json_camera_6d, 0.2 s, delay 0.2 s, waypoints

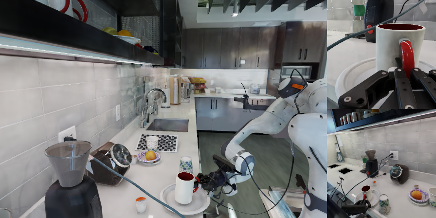R 140 345 886, -89 4 -45, -45 -18 88, 6. Camera 575, 0 -98 -20
{"arm": {"position": [0.140, 0.345, 0.886], "rotation": [0.040, -0.983, -0.179, -0.446, -0.178, 0.877], "gripper": 0.006}}

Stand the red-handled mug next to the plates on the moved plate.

{"arm": {"position": [0.141, 0.344, 0.886], "rotation": [0.037, -0.982, -0.183, -0.446, -0.180, 0.877], "gripper": 0.046}}
